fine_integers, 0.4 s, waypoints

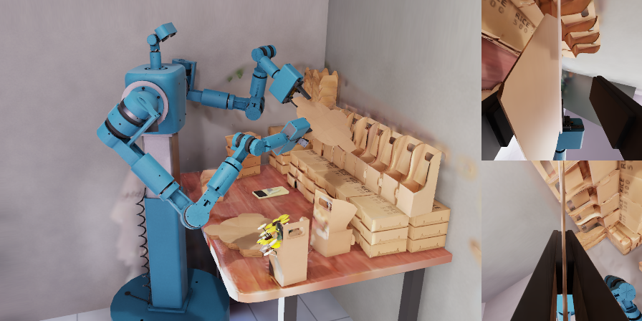R 595 -91 408, 59 81 -2, -48 33 -81, 2. L 581 66 480, 67 -48 -57, 46 -33 82, 51. Camera 512 -1778 896, -9 93 -34, 99 10 0
59534,-9076,40821,-12857,9315,-43,192,58126,6615,48046,19762,10183,5354,5133

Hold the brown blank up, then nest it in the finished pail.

59420,-9089,40918,-12859,9304,-43,0,58411,6333,47754,19797,10212,5310,5078
